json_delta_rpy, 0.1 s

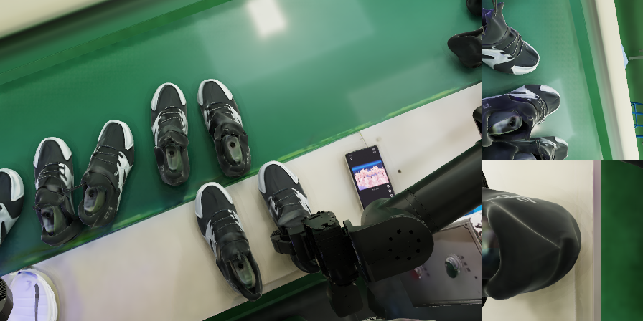R 247 -116 34, 30 0 -95, 0 100 0, 78. L 373 440 165, 78 -30 -56, -36 -93 0, 94. Camera 207 25 943, 23 -9 -97, -38 -92 0

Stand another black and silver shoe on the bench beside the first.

{"right": {"position": {"x": -0.1, "y": 1.2, "z": -3.4}, "rotation": {"roll": 0.2, "pitch": -0.1, "yaw": 0.1}, "grip": 0.38}}
